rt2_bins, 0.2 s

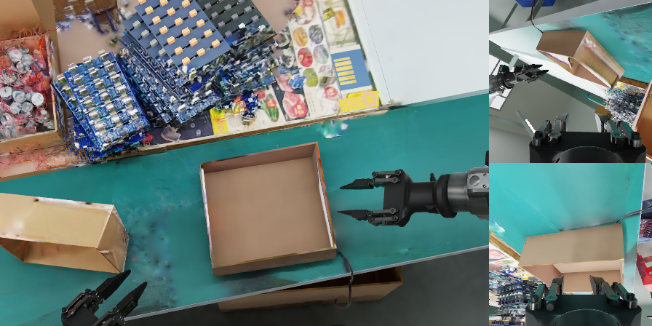R 455 -201 86, 29 76 -58, -95 31 -6, 43. L 376 173 146, 58 -80 -17, 66 58 -48, 44. Camera 176 33 1202, 32 -6 -94, -20 -98 0

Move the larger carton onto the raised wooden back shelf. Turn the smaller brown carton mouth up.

0 122 135 135 122 132 133 129 124 144 137 105 141 134 130
